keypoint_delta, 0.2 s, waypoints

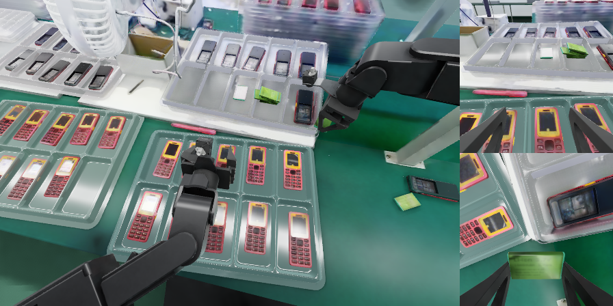R 244 403 330, -10 99 9, 52 -3 85, 55. L -35 420 257, 16 26 95, 99 0 -17, 70. Base. Camera 529, 0 86 50, 100 0 0

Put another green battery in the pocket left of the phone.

R463497536517499541467499474 L500500500504500500496500501
